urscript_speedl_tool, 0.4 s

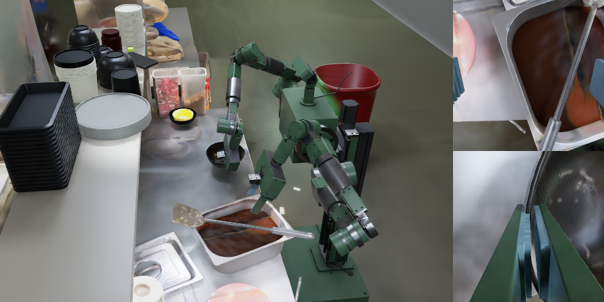R 0 1160 1594, -18 89 41, -10 -43 90, 3. L 86 935 1088, -41 91 -4, -10 0 99, 85. Camera 1243, 0 56 83, 100 0 0

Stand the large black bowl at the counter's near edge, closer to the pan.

speedl(in_tool([-0.007, -0.017, 0.033, 0.00, 0.00, 0.00]), a=5) # right
rq_move(189) # right
speedl(in_tool([0.000, 0.000, 0.000, 0.00, 0.00, 0.00]), a=5) # left
rq_move(1) # left
